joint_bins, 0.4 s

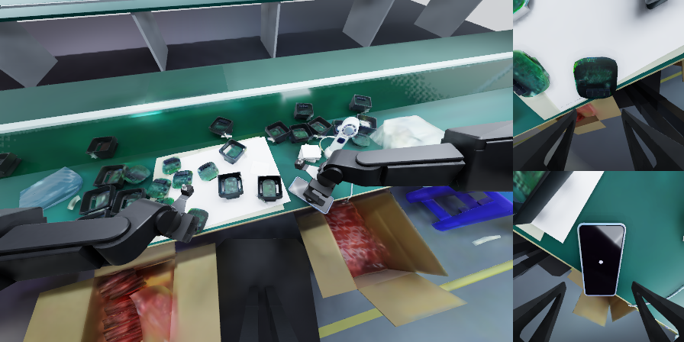R joints -65 46 110 -114 -68 -23 63, 416 -186 64, 0 0 -100, 80 -60 0, 99. L joints 31 -61 -89 137 57 63 -63, 289 250 75, 1 0 -100, -28 -96 0, 66. Torso joints 40. Base. Camera 220 28 551, 49 0 -87, 0 -100 0

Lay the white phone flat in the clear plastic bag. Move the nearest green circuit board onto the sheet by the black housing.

132 126 128 135 129 130 123 255 123 130 129 121 130 124 135 174 128 128 128 128
